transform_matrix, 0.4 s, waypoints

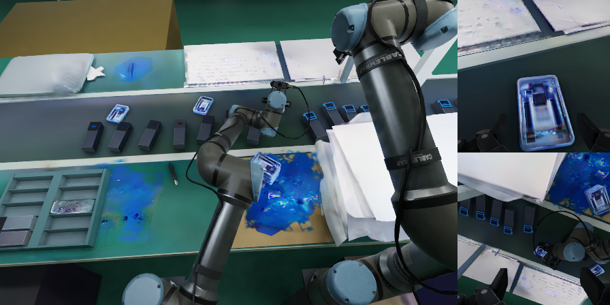R 559 -348 552, 32 -2 -95, -35 93 -14, 88. L 887 -243 44, 67 -21 -71, -30 -95 0, 87. Camera -102 40 1047, 57 -1 -82, -5 -100 -2
right matrix: -0.882 -0.348 0.319 0.559 -0.374 0.927 -0.023 -0.348 -0.288 -0.139 -0.947 0.552; gripper: 0.088
left matrix: 0.678 -0.297 0.673 0.887 -0.210 -0.955 -0.210 -0.243 0.705 0.001 -0.709 0.044; gripper: 0.087

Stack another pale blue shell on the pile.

right matrix: -0.882 -0.348 0.319 0.559 -0.374 0.927 -0.023 -0.348 -0.288 -0.140 -0.947 0.553; gripper: 0.087
left matrix: 0.698 -0.177 0.694 0.886 -0.125 -0.984 -0.125 -0.250 0.705 0.000 -0.709 0.006; gripper: 0.088
